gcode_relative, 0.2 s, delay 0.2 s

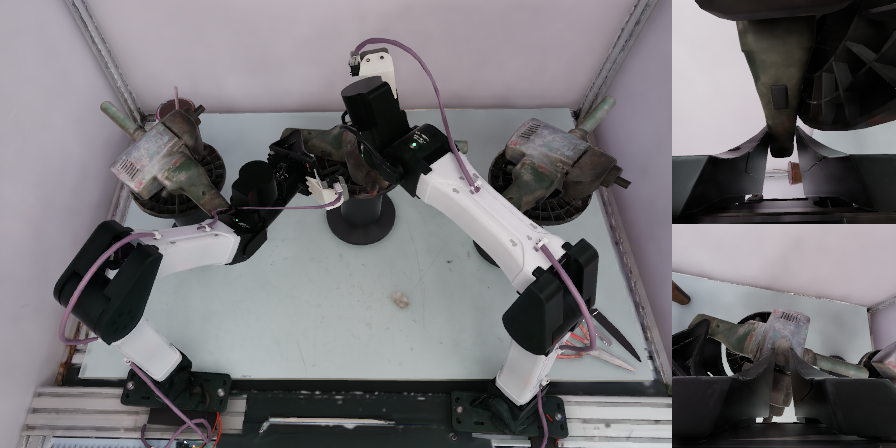R 403 -49 319, 89 8 -45, 16 -98 13, 24. L 431 99 238, 88 -46 -6, -13 -12 -98, 39. Camera -192 -49 967, 52 8 -85, 8 -100 -4

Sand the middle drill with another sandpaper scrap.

T1 G91 G1 X-7.7 Y1.2 Z2.1 A0.7 B0.0 C0.4 S0.0
T2 G91 G1 X0.0 Y0.0 Z0.0 A0.0 B0.0 C0.0 S0.0
